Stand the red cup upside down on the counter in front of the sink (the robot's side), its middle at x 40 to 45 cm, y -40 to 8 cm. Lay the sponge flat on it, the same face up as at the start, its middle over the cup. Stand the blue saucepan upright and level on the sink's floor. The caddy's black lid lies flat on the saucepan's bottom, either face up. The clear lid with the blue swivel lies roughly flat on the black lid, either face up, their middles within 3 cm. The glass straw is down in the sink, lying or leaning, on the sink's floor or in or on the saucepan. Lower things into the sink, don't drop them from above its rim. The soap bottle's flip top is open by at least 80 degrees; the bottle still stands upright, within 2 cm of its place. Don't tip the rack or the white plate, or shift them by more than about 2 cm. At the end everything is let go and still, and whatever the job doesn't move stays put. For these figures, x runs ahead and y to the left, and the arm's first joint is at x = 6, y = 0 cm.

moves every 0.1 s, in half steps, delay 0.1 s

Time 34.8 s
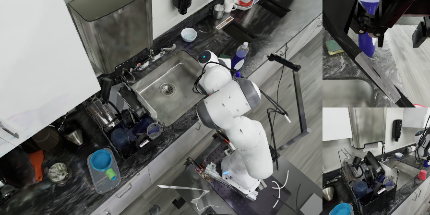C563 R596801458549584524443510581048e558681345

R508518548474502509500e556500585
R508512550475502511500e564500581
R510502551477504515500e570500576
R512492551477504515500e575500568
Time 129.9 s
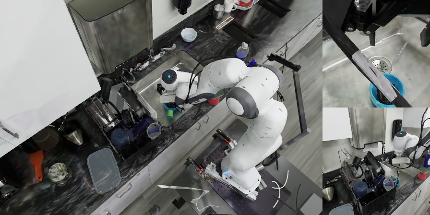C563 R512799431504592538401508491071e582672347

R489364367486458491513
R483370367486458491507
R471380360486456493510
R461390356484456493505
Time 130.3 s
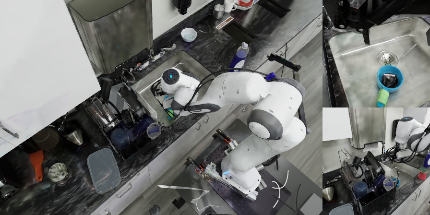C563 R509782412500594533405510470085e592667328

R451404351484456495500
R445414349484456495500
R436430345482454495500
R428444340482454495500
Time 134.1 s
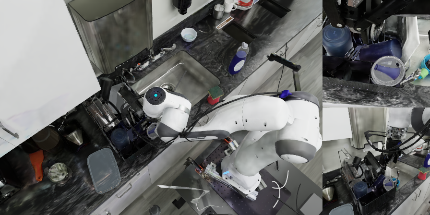C563 R489766363494598516429507430089e602666315

R485574519
R481608527498496504500
R476632533498494504500
R476630535498494502500
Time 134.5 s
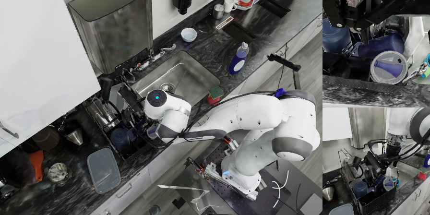C563 R489777365492599515429505430089e597666318

R476620531
R477596527
R477578521
R479562517
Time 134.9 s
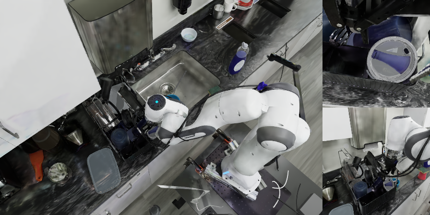C563 R487792368492599514431504428089e589667325

R481554513
R488544507
R494538504
R498530500
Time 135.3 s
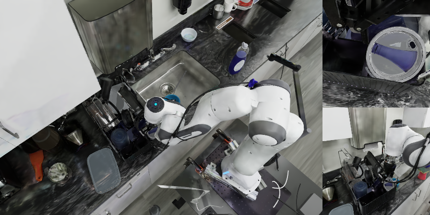C563 R487798369492599513431504428089e584668328

R500526498
R498518500
R496514502
R494512502
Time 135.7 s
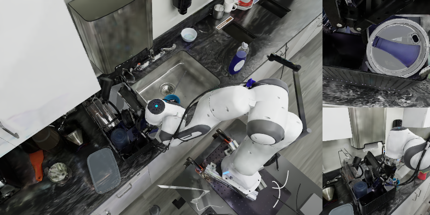C563 R487800368492599513431504428089e583668329

R494512502
R494510502
R496510502
R496508502
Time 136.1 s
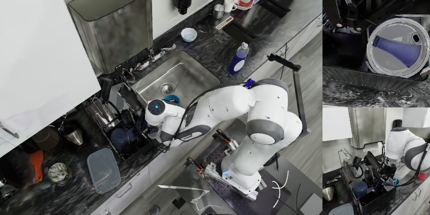C563 R487801369492599514431505428089e583668329

R496506500
hold
hold
R498496498
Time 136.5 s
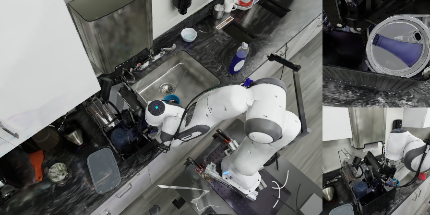C563 R487802369492599514431505428089e582668330

R498496500
R498496500
R498496500
R498496500
R498496500
R498496500
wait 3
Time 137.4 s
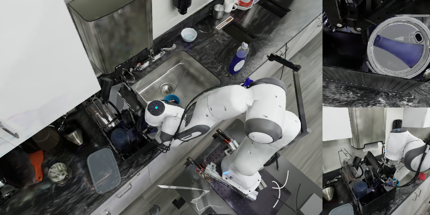C563 R486801369491599515431504428089e582668330

hold
R502500500500500500460
R502500500500500500460
R502500500500500500460
R504502500500500500460
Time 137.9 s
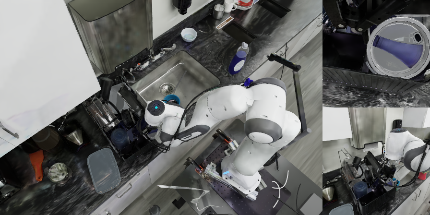C563 R486801369491599515431504428086e582668330

R504502500500500500460
hold
R504492500
R504482500
R504454500
R504426500
R502390500
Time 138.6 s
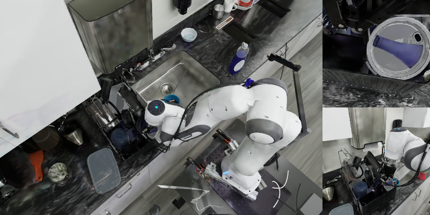C563 R486798369491598515430504429086e585668328

R500364500
R496338504
R496322506
R505324522494502498490
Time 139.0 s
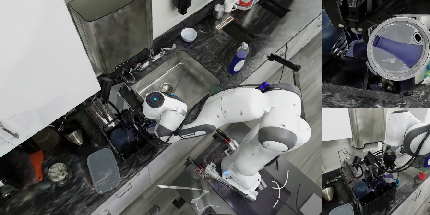C563 R485778371491598516429505429086e593666322

R514334537488506497490
R533356564482514497490
R544374586476520495490
R549410597472526495490
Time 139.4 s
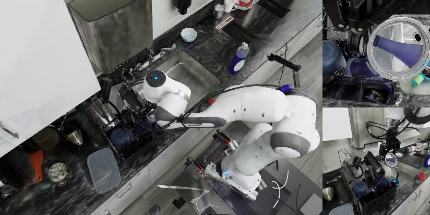C563 R490754379493599513424503435086e600666319

R545440598470528495490
R537492594468528494490
R528532591468528492490
R520572589466530492490
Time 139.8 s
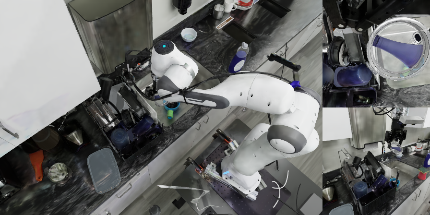C563 R500747393497600502414498449086e599666323

R518596589466532492490
R516612587466532492490
R514620587466534494490
R512628585468536494490
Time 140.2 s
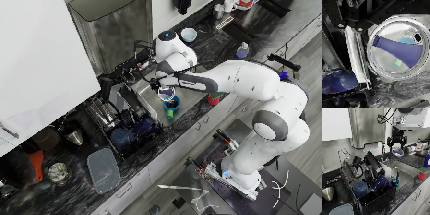C563 R506761405500599488407496464086e591667333

R510632587470536495490
R508640588472538497490
R506648590472538497490
R505654592472540497490
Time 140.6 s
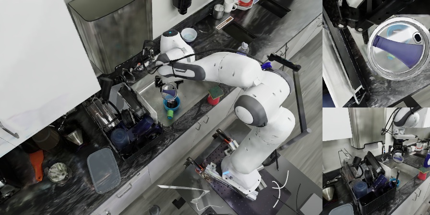C563 R511781416501596474402496482086e581672347

R505660594472540497490
R503666594472540497490
R503670594472540497490e447614648
R503674594474540497490e455628648
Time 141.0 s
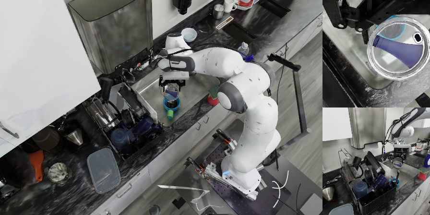C563 R516803427498592461400499502086e573683363

R501676594472540497490
R498668588474538499490
R494658582474536499490
R491630566476530501490
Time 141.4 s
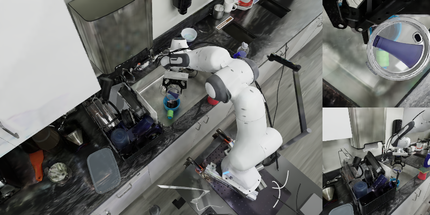C563 R520826438494588452402504520086e568699380

R489606554480524501490
R486574539484518503490
R485550529486514503490
R483528517490510505490
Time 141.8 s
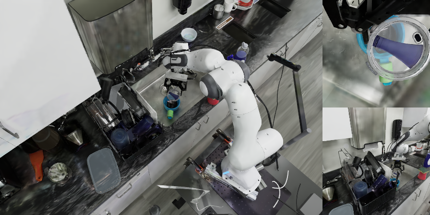C563 R521840444491585448404507528086e567712389

R483514511492508506490
R484508505494506506490
R486506501494506506490
R488508499494506506490
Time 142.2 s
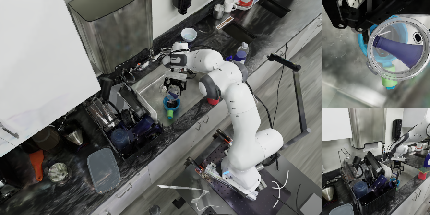C563 R520840446490585447405507529086e566715391

R490510498492506506490
R492510498494504504490
R496510500
R498506502
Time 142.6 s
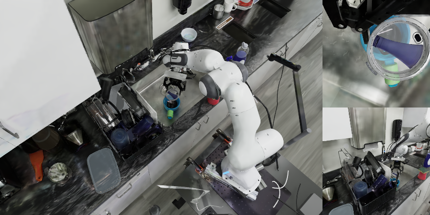C563 R519841446488583445405506531086e567717392

hold
R498496500
R498496500
R500496498
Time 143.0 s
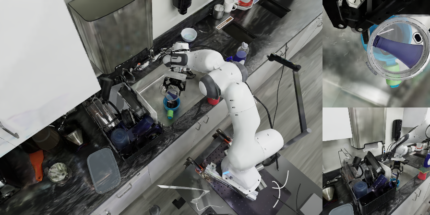C563 R518842446487582445405506531086e567718392

hold
R502498498
R502498496
R502498496
R502498498
R502498496
R502498496
R502498498
R502498496
R502498498
R502498498
R504498498
R504498498
R504498498
R504500500
hold
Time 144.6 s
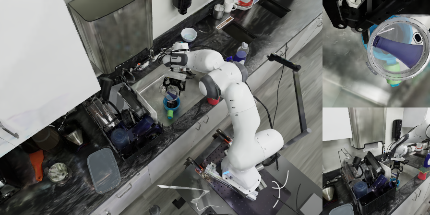C563 R518841446487582445405506531086e567718392

hold
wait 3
R500512500
R500524500
R500554502
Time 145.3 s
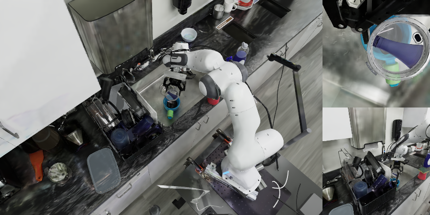C563 R519842445488582445405507531086e567718392

R500582504
R498598508
R496606510
R491598516
